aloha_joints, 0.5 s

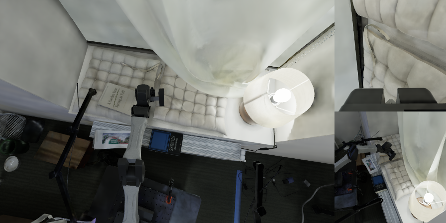R joints 14 155 137 -24 -5 85, 651 225 113, 69 26 -67, -63 -24 -74, 0. Camera 364 -45 1046, 22 8 -97, 33 -95 0
[0.249, 2.708, 2.391, -0.420, -0.086, 1.490, 0.00]

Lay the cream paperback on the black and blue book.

[0.258, 2.739, 2.405, -0.408, -0.085, 1.495, 0.00]
